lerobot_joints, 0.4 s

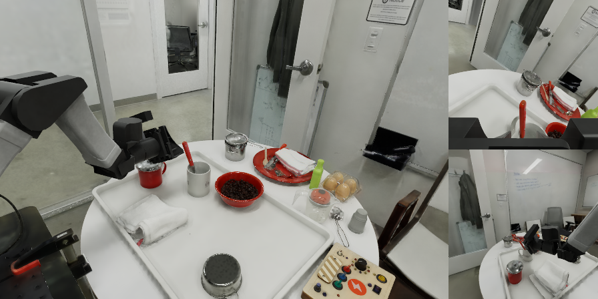R joints 26 143 77 56 10 -26, 572 225 164, 95 27 -17, 32 -83 45, 36. Camera 158 -375 590, 63 60 -49, 70 -71 4
{"j1.pos": 25.9, "j2.pos": 142.7, "j3.pos": 77.0, "j4.pos": 55.7, "j5.pos": 9.8, "j6.pos": -25.5, "grip.pos": 49}

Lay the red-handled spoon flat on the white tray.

{"j1.pos": 25.0, "j2.pos": 154.6, "j3.pos": 92.9, "j4.pos": 55.0, "j5.pos": 11.2, "j6.pos": -25.0, "grip.pos": 54}
